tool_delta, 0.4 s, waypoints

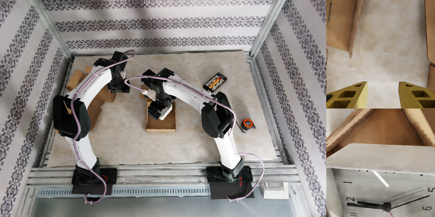R -22 821 453, -2 100 2, 62 0 79, 85. L -222 799 549, -1 98 22, 100 1 1, 30. Camera 936, -2 87 49, 100 2 0

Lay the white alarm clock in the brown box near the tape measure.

R506493515501495500484 L500500500500500500501
